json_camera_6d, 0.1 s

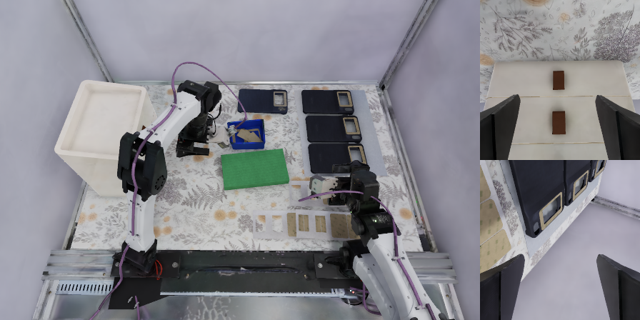R 346 44 922, 1 -46 89, -1 -89 -46, 79. L -187 -51 986, -19 50 85, -3 86 -51, 80. Camera 951, -1 -51 -86
{"right": {"position": [0.346, 0.044, 0.922], "rotation": [-1.000, 0.008, 0.012, -0.013, -0.890, -0.456], "gripper": 0.079}, "left": {"position": [-0.187, -0.051, 0.986], "rotation": [0.981, 0.126, 0.150, -0.032, 0.859, -0.511], "gripper": 0.080}}

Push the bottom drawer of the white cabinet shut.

{"right": {"position": [0.348, 0.051, 0.913], "rotation": [-1.000, -0.007, 0.020, -0.002, -0.911, -0.411], "gripper": 0.080}, "left": {"position": [-0.187, -0.051, 0.986], "rotation": [0.981, 0.126, 0.150, -0.032, 0.859, -0.511], "gripper": 0.080}}
